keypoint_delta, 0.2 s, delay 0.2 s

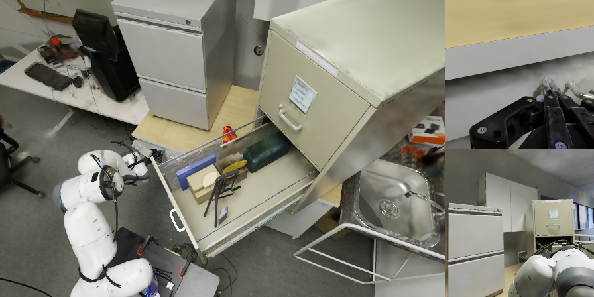R -365 1189 775, 56 46 68, 77 0 -64, 0. Camera 1113, 0 83 56, 100 0 0

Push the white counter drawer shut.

R509501528498502501505502495
